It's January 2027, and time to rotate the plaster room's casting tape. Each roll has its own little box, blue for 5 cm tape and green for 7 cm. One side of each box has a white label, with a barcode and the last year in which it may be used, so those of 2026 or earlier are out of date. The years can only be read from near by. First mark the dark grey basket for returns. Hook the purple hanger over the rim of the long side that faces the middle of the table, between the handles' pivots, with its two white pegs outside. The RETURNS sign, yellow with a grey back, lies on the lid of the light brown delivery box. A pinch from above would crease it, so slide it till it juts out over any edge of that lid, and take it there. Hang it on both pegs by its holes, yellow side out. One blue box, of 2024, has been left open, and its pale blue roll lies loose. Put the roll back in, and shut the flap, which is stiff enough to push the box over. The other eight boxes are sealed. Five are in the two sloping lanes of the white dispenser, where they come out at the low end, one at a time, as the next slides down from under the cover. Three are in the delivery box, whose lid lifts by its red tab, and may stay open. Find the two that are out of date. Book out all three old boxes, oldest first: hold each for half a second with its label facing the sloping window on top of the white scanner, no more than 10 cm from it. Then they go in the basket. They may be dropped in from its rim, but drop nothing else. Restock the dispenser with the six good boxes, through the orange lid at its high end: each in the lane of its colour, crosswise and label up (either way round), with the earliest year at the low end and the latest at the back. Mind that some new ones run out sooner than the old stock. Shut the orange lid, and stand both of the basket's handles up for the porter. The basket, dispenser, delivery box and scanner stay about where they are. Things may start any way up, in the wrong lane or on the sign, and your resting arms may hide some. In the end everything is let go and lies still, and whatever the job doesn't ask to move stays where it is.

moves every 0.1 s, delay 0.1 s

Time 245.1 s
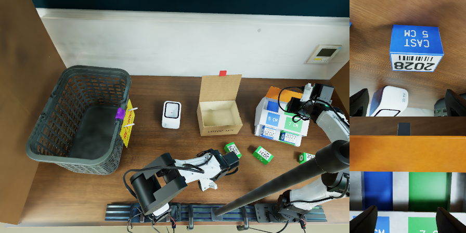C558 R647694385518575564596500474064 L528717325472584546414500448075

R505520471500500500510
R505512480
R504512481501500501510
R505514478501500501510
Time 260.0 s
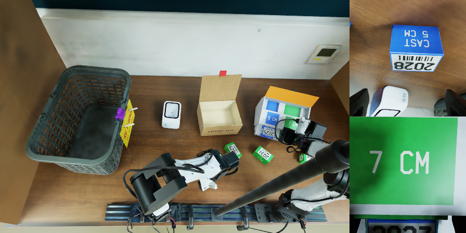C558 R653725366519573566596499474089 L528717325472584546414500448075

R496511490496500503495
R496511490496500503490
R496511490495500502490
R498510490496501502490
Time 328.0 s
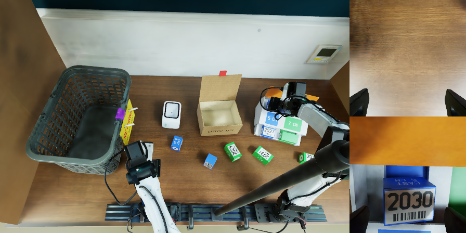C558 R634706393515581556597499475074 L480714320498591542600501502075

R498467503507499500500
R498476502506499500500
R498480502505499500500
R498479502505499500500
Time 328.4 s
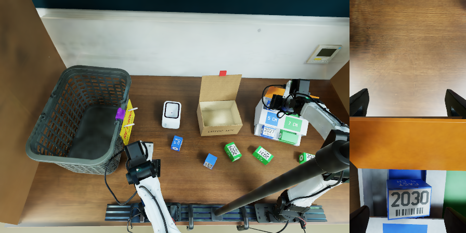C558 R634701393515580558597500475074 L480714320498591542600501502075

R498479502505499500500
R499481502505499500500
R499487502504499500500
R499495501
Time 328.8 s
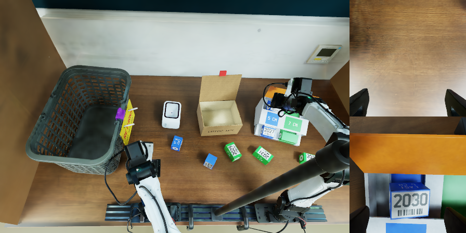C558 R634697393515578560597500475074 L480714320498591542600501502075

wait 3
R502509502497500501500
R505517502494501501500
R506525503492502502506
R505538501488502503506
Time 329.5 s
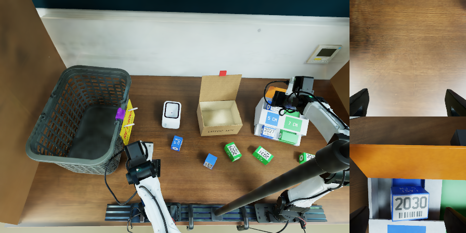C558 R634695394515577561597500475075 L480714320498591542600501502075

R505543501487502503505
R506541502489503503500
R507536505492503502500
R508535505494503502500
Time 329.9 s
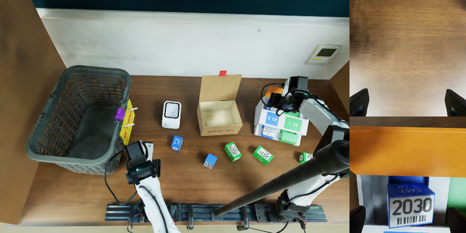C558 R634704396514583554597499475081 L480714320498591542600501502075

R508535506495502502500
R509534507496502502500
R508529504496502502500
R507522501496502501500
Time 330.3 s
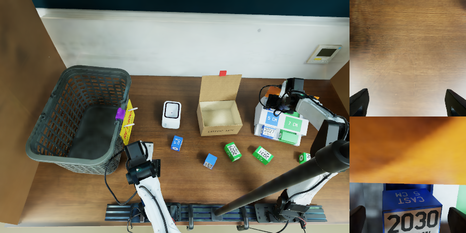C558 R635709398514584553597500475081 L480714320498591542600501502075

R509516499497502501500
R511515498497502501500
R514515497497502501500
R514515496497502501500
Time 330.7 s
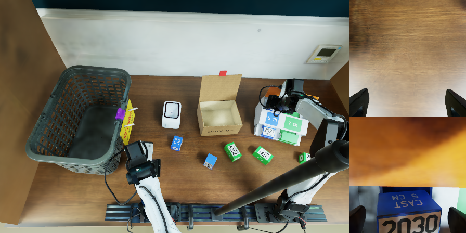C558 R636711398514584553597500474081 L480714320498591542600501502075

R514516496497501501500
R513516495496500501500
R510517495496500500500
R507517495496500500500
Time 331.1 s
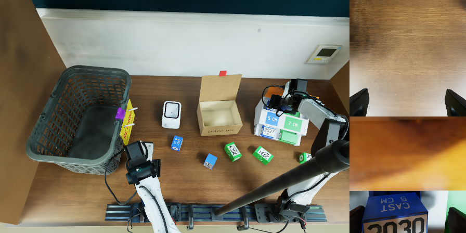C558 R639711398514583553596501473081 L480714320498591542600501502075

R506517495496500500500
R506517495496500500500
R506517495495500500500
R506517494495500500500
R499516496496500500500
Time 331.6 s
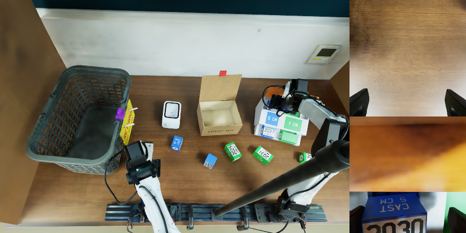C558 R639711398514584553596501473081 L480714320498591542600501502075

R493512497496500500500
R490508497497500499500
R489506498497501499500
R490506498497501499500
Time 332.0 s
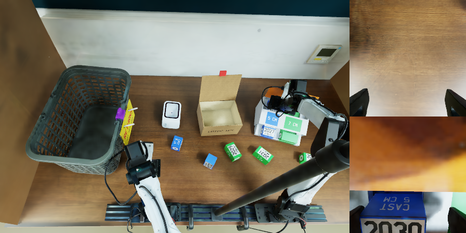C558 R638712399512584552597502475081 L480714320498591542600501502075

R493506498
R495495492
R494485486
R493473483
